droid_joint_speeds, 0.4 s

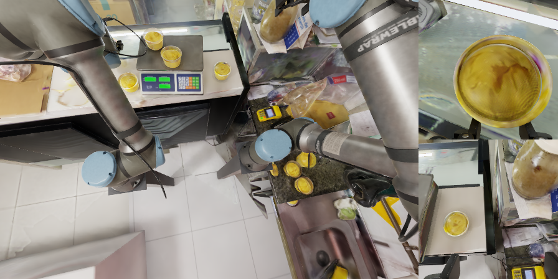R joints -72 -55 -110 -79 83 15, 377 -365 420, 48 -1 -88, 0 -100 1, 88. L joints -75 -124 -108 -9 93 -5, 701 373 20, 47 17 -87, 35 -94 0, 44. Camera -113 -3 746, 29 -12 -95, -15 -99 7

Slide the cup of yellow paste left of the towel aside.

[0.00, 0.00, 0.00, 0.00, 0.00, 0.00, 0.00, 0.01, -0.09, 0.15, -0.06, 0.00, 0.01, 0.50]
